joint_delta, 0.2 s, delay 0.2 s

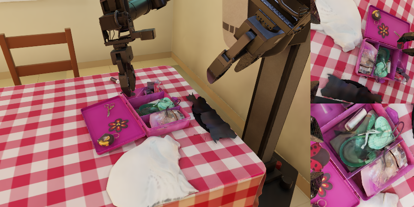R joints -63 -35 70 -85 14 -13 85, 455 -89 114, -10 20 -97, 54 84 11, 51. L joints -120 95 -103 -141 51 59 -57, 330 248 297, 13 -49 -86, -97 -26 1, 91. Camera 675 650 546, -33 -78 -53, -92 40 0

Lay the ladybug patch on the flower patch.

R586669336704569700475490 L500500500500500500500501
